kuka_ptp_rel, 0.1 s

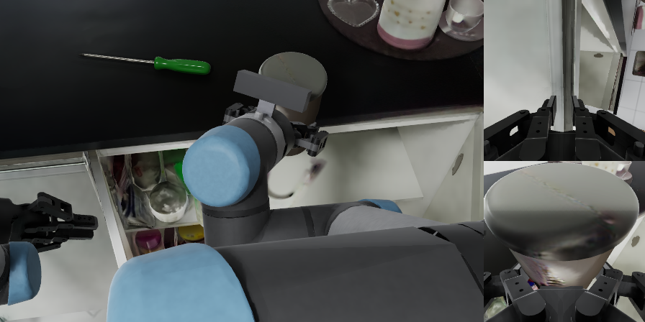R joints -191 -103 158 -194 -113 19, 364 -248 84, 61 -52 -60, -65 -76 0, 74. L joints -187 -66 145 -176 -151 -12, 346 87 -37, -5 -88 -48, 4 -48 88, 20. Camera -114 -32 696, 56 -17 -81, -29 -96 0

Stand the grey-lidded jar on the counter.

R: PTP_REL {A1 -3.36, A2 4.90, A3 -3.39, A4 -2.35, A5 4.03, A6 -3.40}
R: GRIP(33.7)
L: GRIP(19.5)
